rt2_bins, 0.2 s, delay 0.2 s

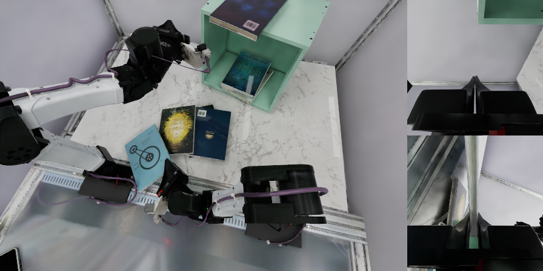R 61 91 89, 51 81 -30, -4 37 93, 11. L 405 135 352, 99 -16 -1, -1 -1 -100, 0. Camera -93 -68 717, 41 9 -91, 21 -98 0

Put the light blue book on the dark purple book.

0 128 128 128 128 128 128 255 128 128 128 128 128 128 255
